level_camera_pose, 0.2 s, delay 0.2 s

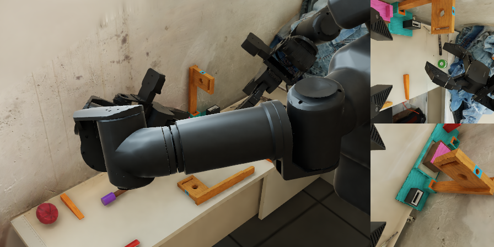R 154 806 1123, -53 83 18, 33 1 94, 108. L 29 769 990, 70 53 48, 60 -6 -80, 74. Camera 904, 0 61 79, 100 0 0
R539701531447583518533501594108 L507692497570553548560494420074

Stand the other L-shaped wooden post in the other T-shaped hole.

R539701531447583518533500594107 L506693495568563537539512409080
